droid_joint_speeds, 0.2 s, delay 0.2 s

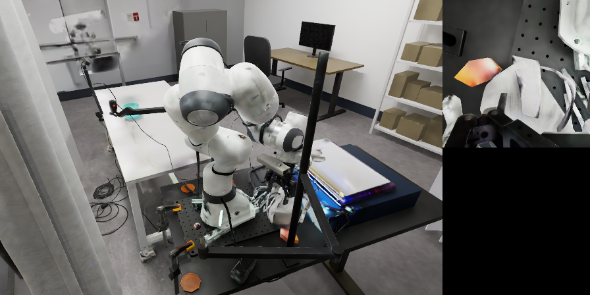R joints -142 -40 -61 -172 -55 122 16, -72 -221 115, -13 22 -97, 97 24 -8, 87. Camera -766 255 836, 81 -28 -51, -33 -94 0

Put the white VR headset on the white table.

[0.00, 0.00, 0.00, 0.00, 0.00, 0.00, 0.01, 0.05]
